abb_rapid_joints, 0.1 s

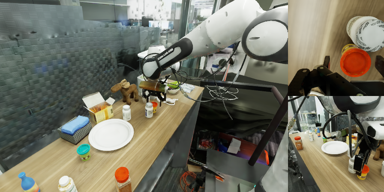R joints -9 19 -16 -110 5 127 55, 561 -258 55, 0 0 -100, 99 11 0, 73. Camera 301 429 530, 37 -79 -49, -90 -43 0
MoveAbsJ [-9.4,18.7,-16.3,-109.7,5.3,127.4,54.7], vmax, fine, tool0;
g_MoveTo 72.9;

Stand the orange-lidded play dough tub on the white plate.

MoveAbsJ [-9.8,20.5,-16.1,-108.9,5.9,128.2,54.3], vmax, fine, tool0;
g_MoveTo 73.0;
